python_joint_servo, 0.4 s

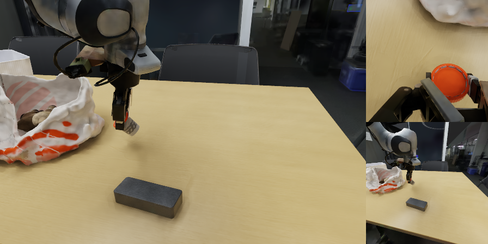R joints -5 11 18 -128 15 141 51, 533 160 71, -1 24 -97, 77 63 15, 50. Camera 172 -317 352, 71 54 -45, 60 -80 -2
arm.servo_j([-0.095, 0.199, 0.317, -2.233, 0.255, 2.464, 0.889])
arm.gripper.move(0.050)

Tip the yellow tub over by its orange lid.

arm.servo_j([-0.004, 0.038, 0.265, -2.477, -0.261, 2.692, 1.182])
arm.gripper.move(0.010)
